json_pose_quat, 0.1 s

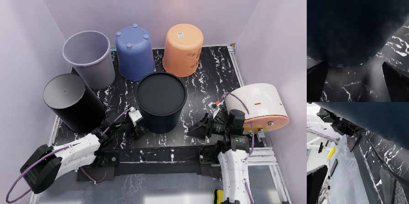R 95 -149 170, 30 95 -12, 49 -26 -83, 86. L 164 78 72, 40 -83 -38, -89 -45 5, 87. Camera -160 20 937, 47 0 -88, -2 -100 -1
{"right": {"position": [0.095, -0.149, 0.170], "rotation": [0.598, -0.741, -0.101, -0.287], "gripper": 0.086}, "left": {"position": [0.164, 0.078, 0.072], "rotation": [0.307, 0.717, -0.423, 0.462], "gripper": 0.087}}

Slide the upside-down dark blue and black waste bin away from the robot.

{"right": {"position": [0.103, -0.154, 0.164], "rotation": [0.567, -0.787, 0.004, -0.243]}, "left": {"position": [0.209, 0.045, 0.098], "rotation": [0.289, 0.703, -0.390, 0.519], "gripper": 0.086}}
